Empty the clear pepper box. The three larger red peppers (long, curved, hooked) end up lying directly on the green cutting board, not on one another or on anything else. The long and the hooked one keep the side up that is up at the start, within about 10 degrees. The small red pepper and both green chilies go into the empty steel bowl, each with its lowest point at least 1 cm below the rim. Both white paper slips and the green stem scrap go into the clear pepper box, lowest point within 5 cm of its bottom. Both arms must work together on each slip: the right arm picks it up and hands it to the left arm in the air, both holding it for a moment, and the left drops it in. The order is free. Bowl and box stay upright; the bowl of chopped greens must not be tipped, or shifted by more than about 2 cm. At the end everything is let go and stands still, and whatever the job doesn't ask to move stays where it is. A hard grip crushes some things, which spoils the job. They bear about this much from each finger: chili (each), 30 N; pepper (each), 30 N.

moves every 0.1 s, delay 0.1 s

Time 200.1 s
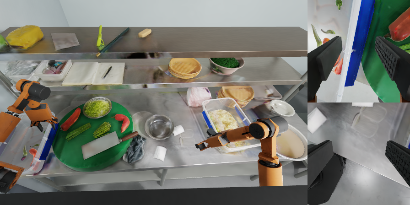C548 R566670337482593533588500547072e606647260 L357678358480598501591518537049e365623286 E500548

L454501456503470489500
L459505460502473490500e492511470
L464510466502475490500e496509475
L480521480501486494500
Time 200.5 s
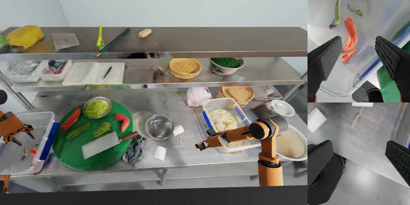C548 R566670337482593533588500547072e606647260 L339679341496600500569503572049e359627273 E500548

L494530493500496499500
L500525499
L501517499
L500508500
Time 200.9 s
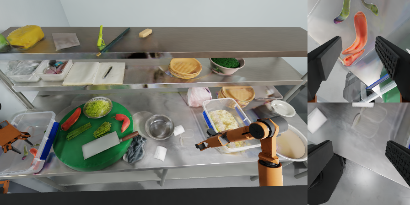C548 R566670337482593533588500547072e606647260 L336688337499600500562500578049e360630268 E500548

L500503500
hold
hold
L503516501
L506532501500499500500
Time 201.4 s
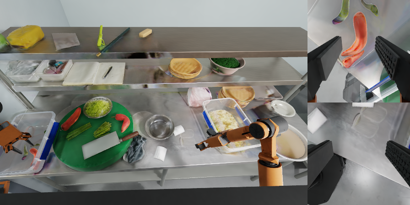C548 R566670337482593533588500547072e606647260 L336692338499600501562500578049e361631267 E500548

L505536500
L501534500
L500526500
L501519500
